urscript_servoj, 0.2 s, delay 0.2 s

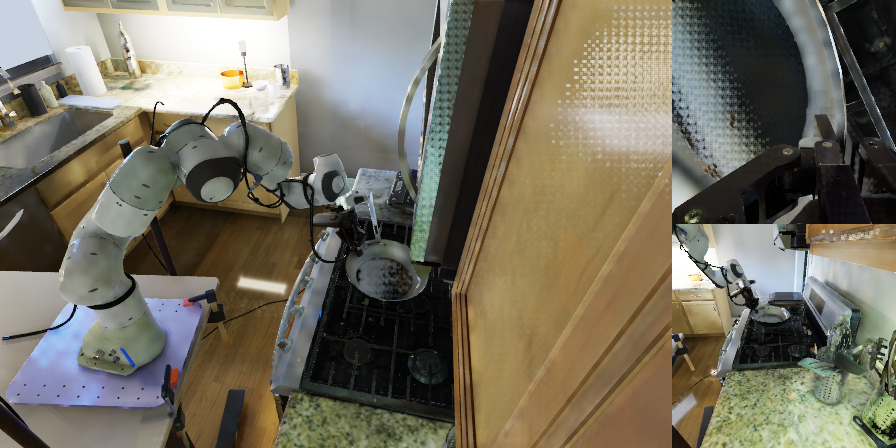R joints 17 41 20 -96 -53 131 21, 612 327 106, 32 -29 -90, -67 60 -43, 9. Camera 545 -633 1000, 0 78 -63, 100 1 0
servoj([0.2974, 0.7172, 0.3560, -1.6840, -0.9215, 2.2856, 0.3711])
rq_move(229)

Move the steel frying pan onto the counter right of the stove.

servoj([0.2996, 0.7093, 0.3546, -1.6832, -0.9215, 2.2836, 0.3715])
rq_move(254)
